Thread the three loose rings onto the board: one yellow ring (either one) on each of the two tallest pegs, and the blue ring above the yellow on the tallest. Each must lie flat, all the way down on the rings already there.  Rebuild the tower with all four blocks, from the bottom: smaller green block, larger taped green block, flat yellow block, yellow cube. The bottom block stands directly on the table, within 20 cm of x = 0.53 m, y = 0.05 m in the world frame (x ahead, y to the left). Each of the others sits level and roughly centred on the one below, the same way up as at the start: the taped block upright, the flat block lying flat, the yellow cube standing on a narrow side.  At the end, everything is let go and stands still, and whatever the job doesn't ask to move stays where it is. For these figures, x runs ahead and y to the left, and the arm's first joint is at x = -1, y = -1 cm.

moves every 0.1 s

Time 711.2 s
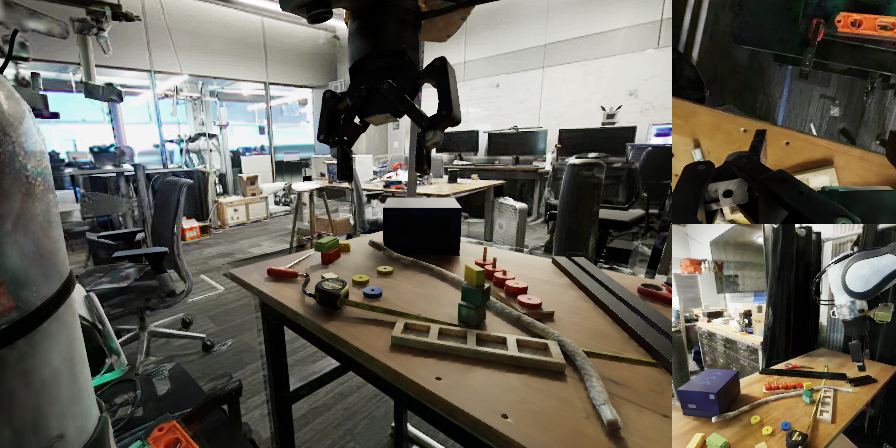C513 R509515341493595471420511558082e423424286

R507500506501502499476
R513500513501504499476
R528501526503508497479
R541502538505513495488
R553505551507519494500
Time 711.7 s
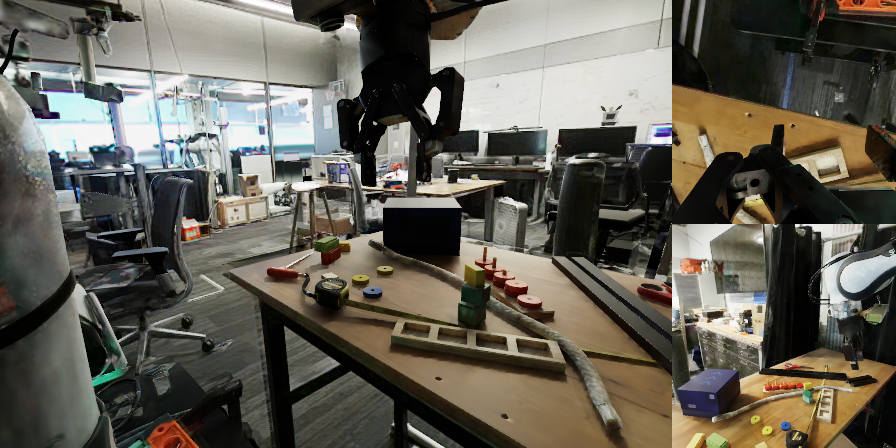C513 R515515346495597475424513564059e427423289

R561508557508524494500
R565513560509528495500
R566517561509529495500
R565524560510530495500
R564530559510530496500
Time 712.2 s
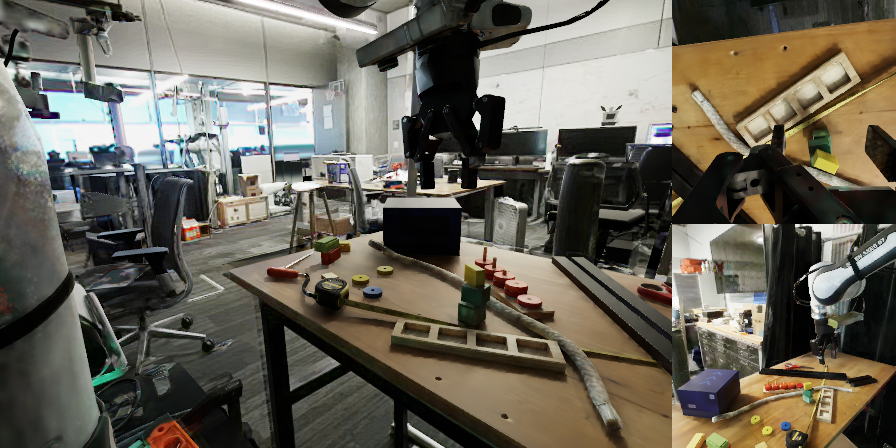C513 R536521366498599488449509586059e444421303

R558541555510529497500
R554550550510527497500
R542555539508522498500
R531556529506517499500
R520544519504511500500
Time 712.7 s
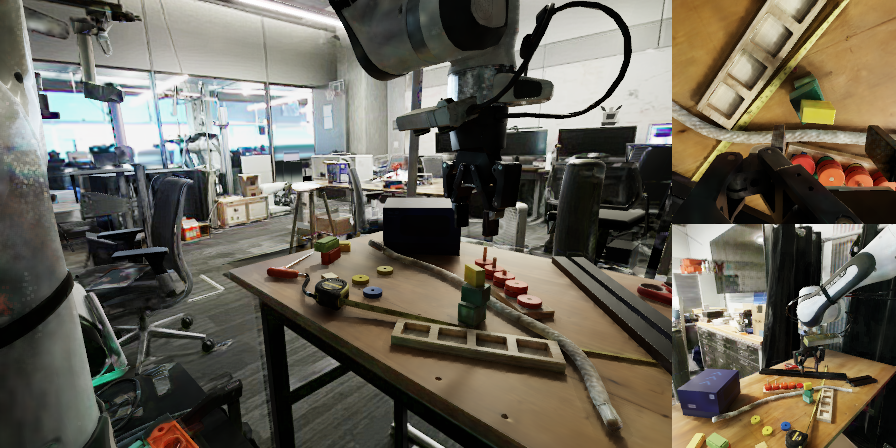C513 R550540380500600498474502597059e461425315

R514532513503507500500
R510516509502504500500
R508505507502503500500
R507498506502503500500
R506497506502502499500
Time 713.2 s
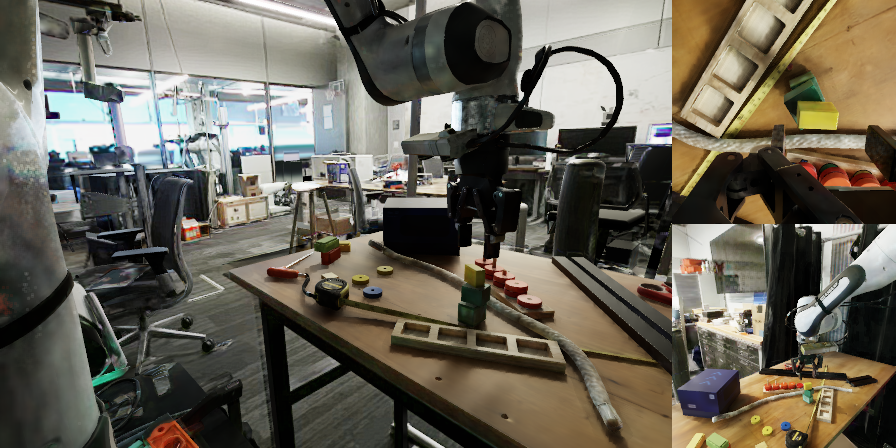C513 R552547381500600499476501597059e465427319

R506497505
R505498505
R504498504
R503499503
R502501502
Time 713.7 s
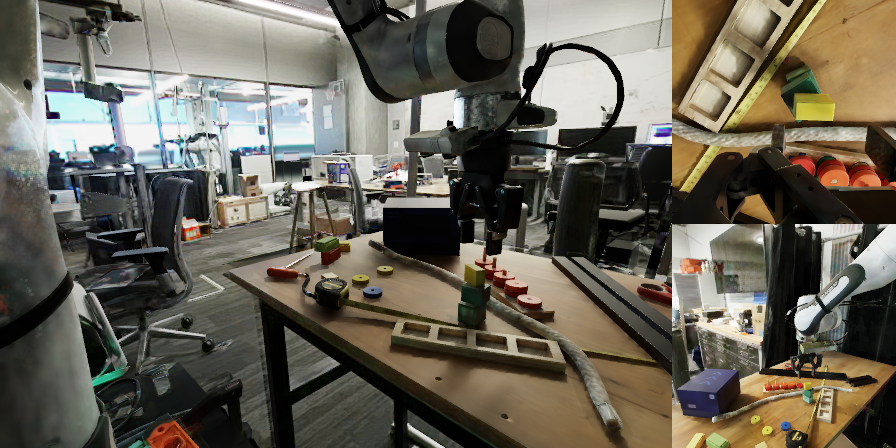C513 R553546382500600500478500598059e465427319

R501502502
R500502501
hold
hold
hold
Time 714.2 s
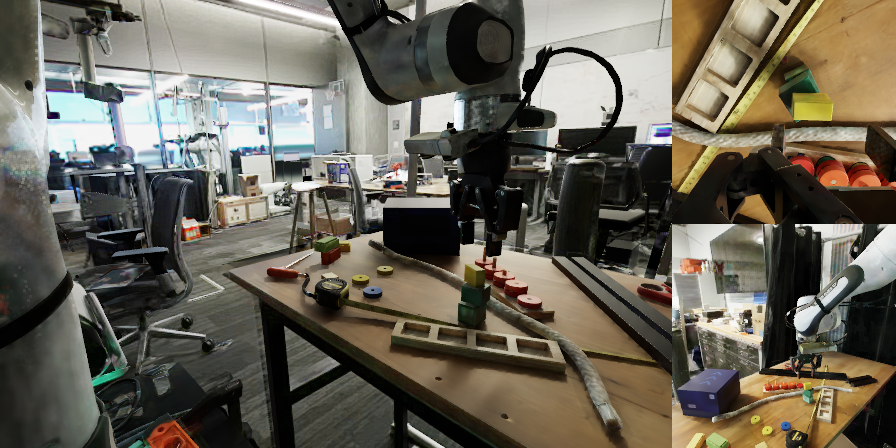C513 R553546382500600500478500598059e466427319

hold
R499510498500502500500
R499522497500503500500
R498530496500503501500
R496535495
R495528495
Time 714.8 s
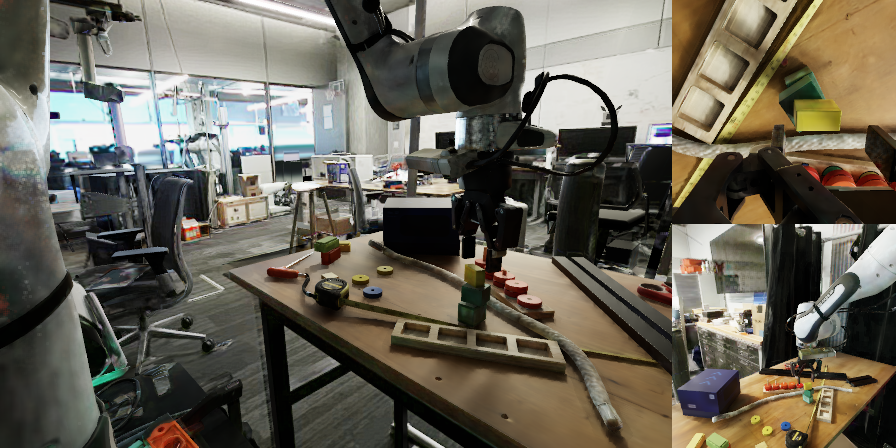C513 R554554382500600500481500598059e469429321

R495519495
R495509496
R495503496
R495500496
R494500496
